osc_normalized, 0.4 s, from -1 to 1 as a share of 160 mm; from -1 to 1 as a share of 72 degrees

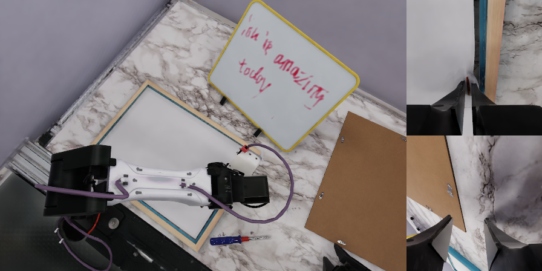R 262 -325 27, 56 -2 -83, -83 1 -56, 44. L 238 12 24, 34 -1 -94, -3 -100 0, 9. Camera 129 15 771, 28 17 -95, 55 -83 1

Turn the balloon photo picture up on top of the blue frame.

[-0.084, 0.001, 0.060, 0.000, 0.010, 0.001, -0.01, -0.005, 0.007, 0.067, 0.000, 0.000, 0.000, 1.00]
